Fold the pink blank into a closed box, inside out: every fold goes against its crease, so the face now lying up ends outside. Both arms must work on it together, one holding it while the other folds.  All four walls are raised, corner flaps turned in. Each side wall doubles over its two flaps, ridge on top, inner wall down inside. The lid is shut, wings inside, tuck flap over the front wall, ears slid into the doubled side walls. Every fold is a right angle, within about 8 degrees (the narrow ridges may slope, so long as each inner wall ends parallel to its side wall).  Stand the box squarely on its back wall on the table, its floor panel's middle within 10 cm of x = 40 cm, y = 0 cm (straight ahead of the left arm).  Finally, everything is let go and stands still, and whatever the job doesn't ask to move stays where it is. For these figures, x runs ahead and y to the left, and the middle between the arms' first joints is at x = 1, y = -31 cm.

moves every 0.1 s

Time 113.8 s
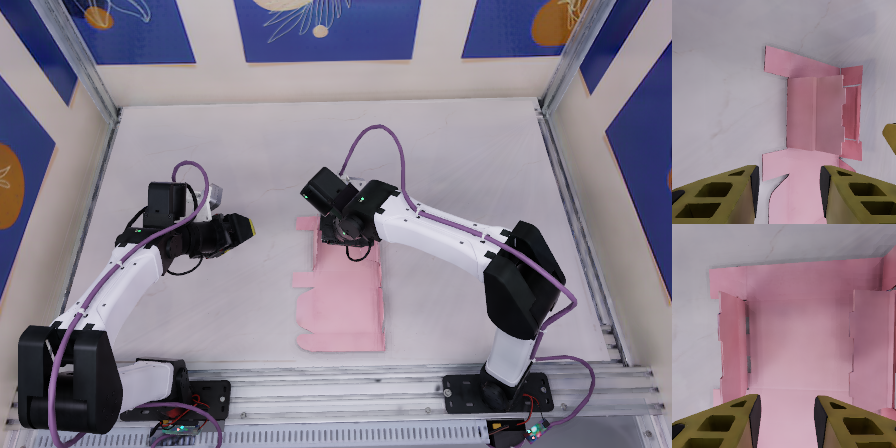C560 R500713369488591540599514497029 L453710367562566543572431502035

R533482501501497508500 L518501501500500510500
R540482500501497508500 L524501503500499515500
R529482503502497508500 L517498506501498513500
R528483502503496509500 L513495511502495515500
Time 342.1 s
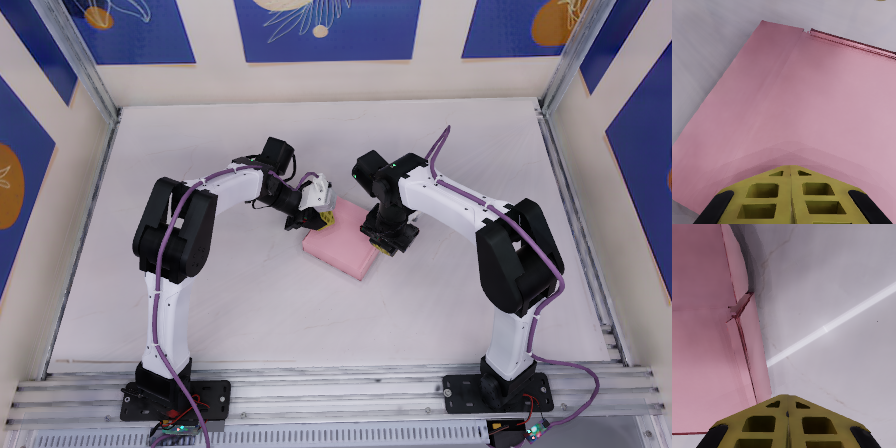C560 R521726366495600496579501438000 L495730385579561489486500401000

R504504530498527500500
R506506528497528499500
R506507526496528499500
R506506526496528499500
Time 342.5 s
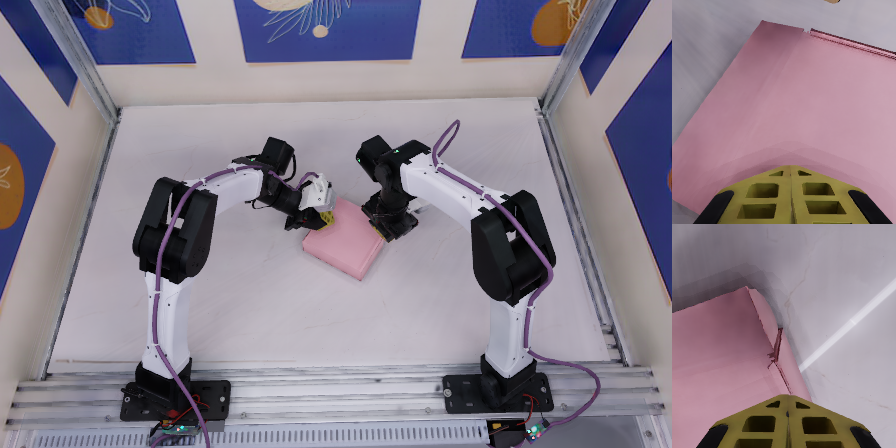C560 R522725375493600499561503420000 L495730385579561489486500401000

R506506525495528499500
R508507524495528499500
R509507522494528498500
R510508520493528498500
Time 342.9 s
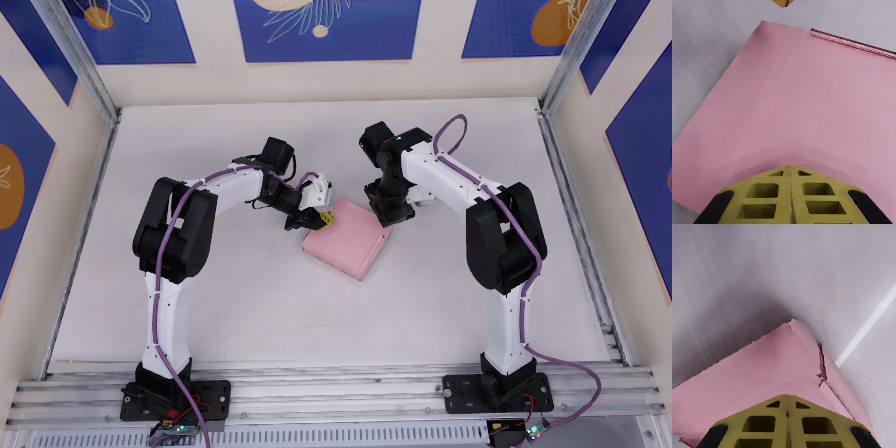C560 R521725384491600502538505408000 L495730385579561489486500401000

R509508512493521498500
R509509504493513498500
R509509497493507497500
R509515497493504497500
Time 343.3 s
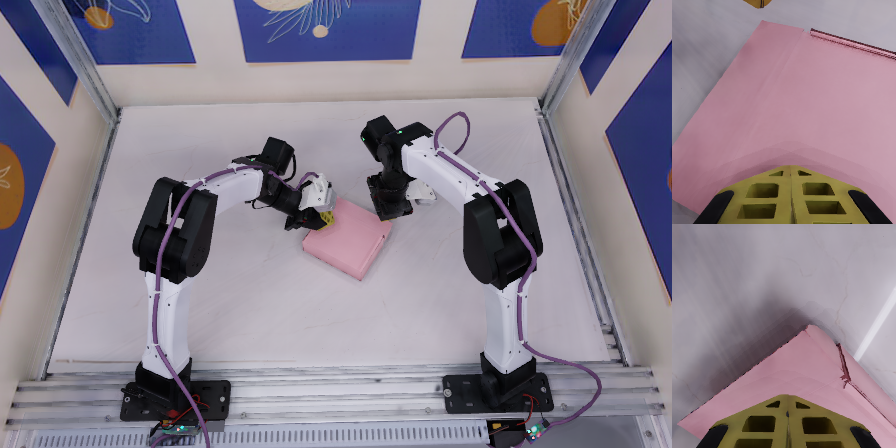C560 R522725386490599502527505404000 L495730385579561489486500401000

R509520497493503497500
R509521497494503497500
R509522497494502497500
R508523498494502497500
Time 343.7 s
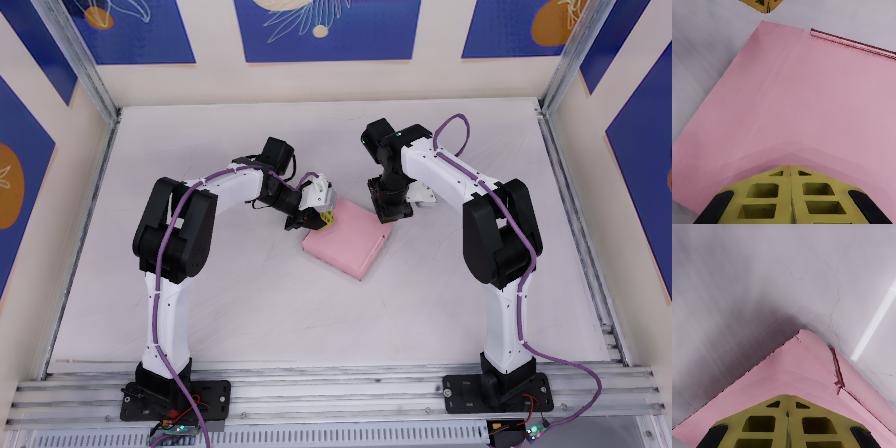C560 R522726385491600501526503403000 L495730385579561489486500401000

R507522501495502498500
R506523501496502498500
R506523501496502498500
R506523500496502498500
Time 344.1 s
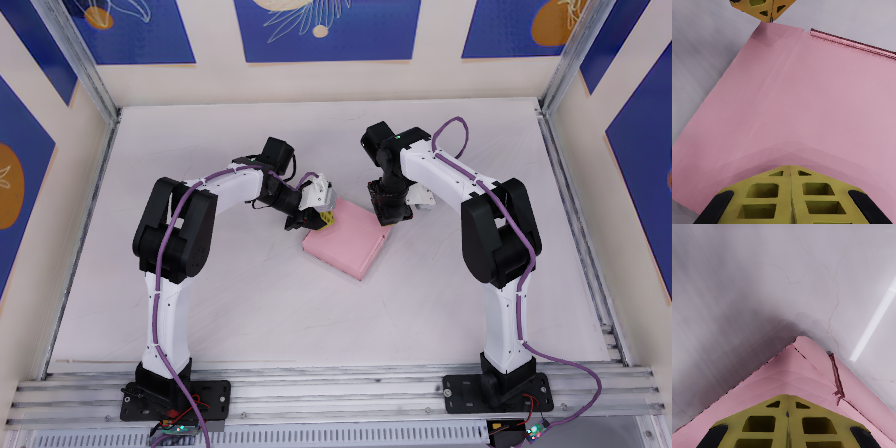C560 R522728385491600500526502403000 L495730385579561489486500401000

R505522501496502498500
R505523500496502498500
R505521500496502498500
R505519500496501498500
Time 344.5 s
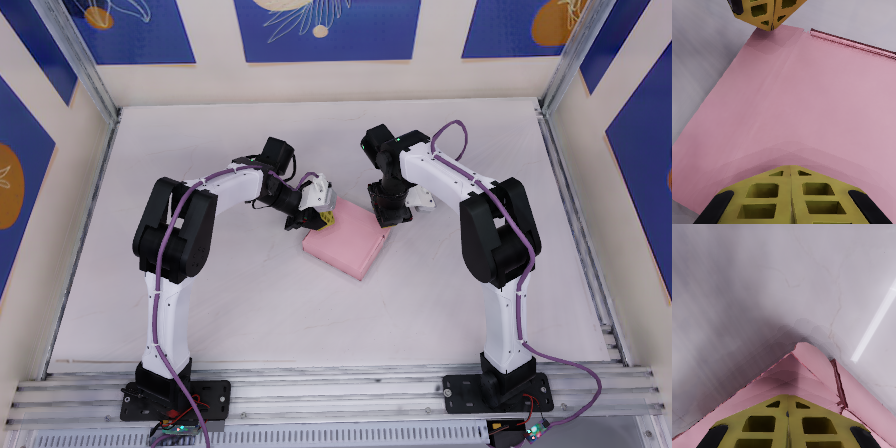C560 R522730385491600500525502403000 L495730385579561489486500401000

R505517500496501498500
R505517500496501498500
R505517500496501498500
R506517500496501498500
